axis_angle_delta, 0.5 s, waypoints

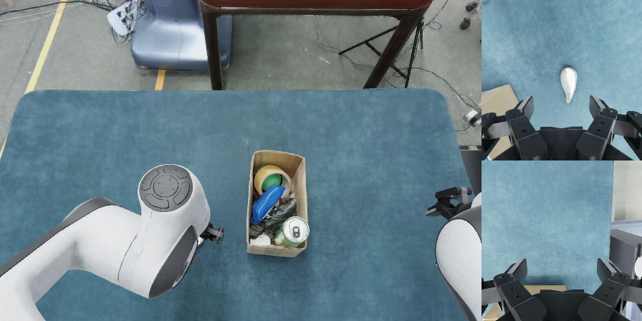R 340 -394 291, -1 -1 -100, -100 3 1, 85. L 373 69 154, 1 1 -100, 36 93 1, 70. Camera 247 -31 863, 39 0 -92, 1 -100 0

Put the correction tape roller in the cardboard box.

right position: 0.0 0.0 0.0
left position: 0.5 1.8 -11.2; rotation: -0.32 0.35 0.88 1.6; gripper: 7.0
